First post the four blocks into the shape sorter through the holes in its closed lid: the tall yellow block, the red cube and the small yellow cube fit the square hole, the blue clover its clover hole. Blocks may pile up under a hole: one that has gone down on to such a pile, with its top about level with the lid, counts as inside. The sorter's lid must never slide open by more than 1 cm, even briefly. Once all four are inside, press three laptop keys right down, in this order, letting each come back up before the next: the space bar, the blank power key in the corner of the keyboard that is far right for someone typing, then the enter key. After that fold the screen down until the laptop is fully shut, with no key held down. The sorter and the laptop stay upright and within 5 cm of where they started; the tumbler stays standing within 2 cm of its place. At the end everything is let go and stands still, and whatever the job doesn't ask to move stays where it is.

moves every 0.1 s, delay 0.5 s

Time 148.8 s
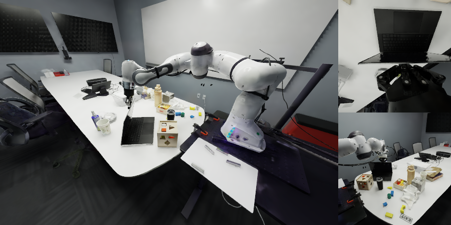C532 R425603428486599495508496400000e552514427

R527521505505501495500
R526524505505501495500
R520520505505500496500
R518524505504500497500
R514528504504500499500
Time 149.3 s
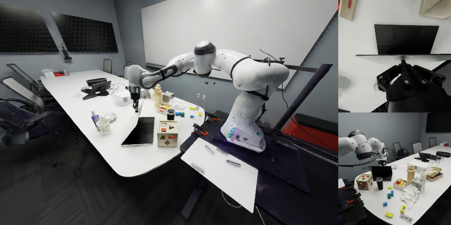C532 R439612428493600496509496400000e558512432

R509524503503500500500
R504529501503501502500
R500530500502501503500
R495526499502501504500
R492524499501500504500
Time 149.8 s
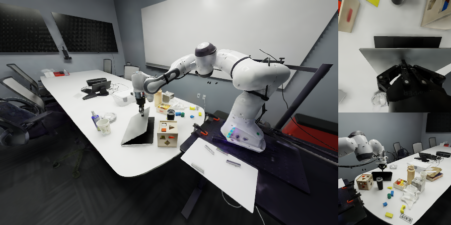C532 R450622429501600497508497400000e561514434

R490520498501500504500e493510496
R488517499502500504500e491508495
R486514500502500504500
R484510498502500503500
R481507498502500503500
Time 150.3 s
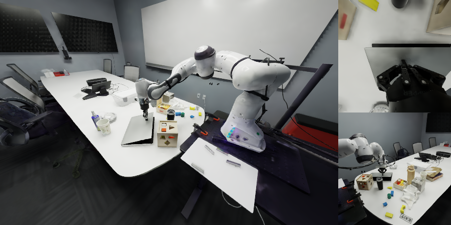C532 R457634430504600499508498400000e562517435

R480505498502500503500
R479505498502500504500
R479505499502500504500
R480505499502500504500e486503491
R480504499502500503500e486502491
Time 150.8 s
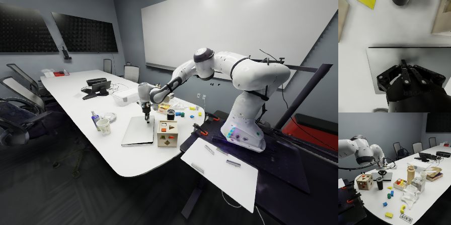C532 R459641431503600498508498400000e562519435

R480503499502500503500
R481500499502500503500
R481501499502500503500
R482502499502500503500
R483503499502500502500
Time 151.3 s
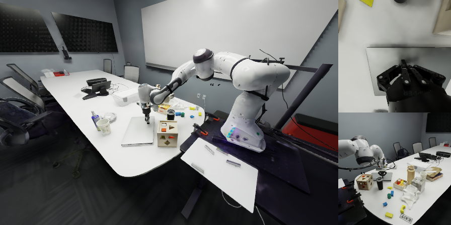C532 R459643430503600498508498400000e562520434

R483504499
R483504499
R483504499502500502500e485500490
R483504499502500502500e486500491
R483504499502499502500
R483504499502499502500
R483504499502499503500
R483504499502499503500
R483504499502499503500
